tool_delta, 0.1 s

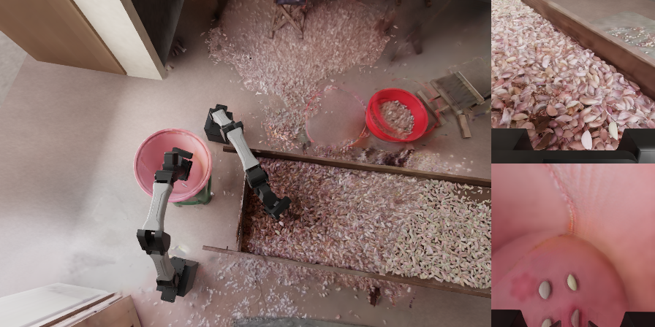R -305 1176 292, 18 88 45, 94 -1 -35, 31. L 158 1108 81, 61 50 -61, -71 0 -70, 32. Camera 1476, 0 96 28, 100 0 0

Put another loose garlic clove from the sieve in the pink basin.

L481497513500497502499
